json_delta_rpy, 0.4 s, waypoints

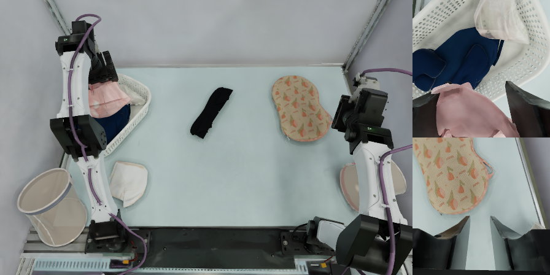R 332 -391 217, 78 -19 -60, -24 -97 0, 28. L 482 391 203, 39 17 -91, 38 -92 0, 71. Camera -174 1 963, 51 3 -86, 2 -100 -2

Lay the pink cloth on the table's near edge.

{"right": {"position": {"x": -0.2, "y": 0.1, "z": -0.2}, "rotation": {"roll": -0.1, "pitch": 0.0, "yaw": -0.1}}, "left": {"position": {"x": -31.4, "y": -44.7, "z": 49.0}, "rotation": {"roll": 0.6, "pitch": -1.3, "yaw": -9.8}, "grip": 0.74}}
